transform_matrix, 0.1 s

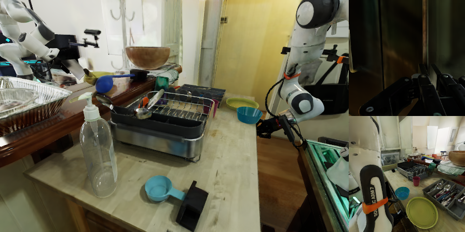R 314 -304 -113, 78 21 -59, 60 2 80, 13. Camera 383 616 387, 36 -82 -45, -91 -42 3
matrix: -0.181 0.600 0.779 0.314 0.977 0.017 0.214 -0.304 0.115 0.800 -0.589 -0.113; gripper: 0.013

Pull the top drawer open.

matrix: -0.177 0.603 0.778 0.316 0.978 0.021 0.206 -0.305 0.108 0.797 -0.594 -0.115
